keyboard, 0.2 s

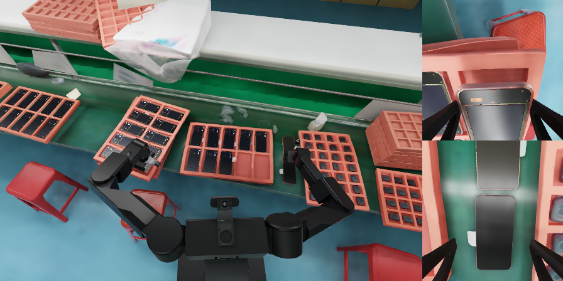R 460 1216 638, 4 97 25, 99 0 -14, 88. L -396 1189 606, -8 100 2, -40 -1 -92, 77. Camera 1312, -1 84 54, 100 2 0

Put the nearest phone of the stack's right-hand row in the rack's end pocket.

R> z2 L> f1 s1 x40
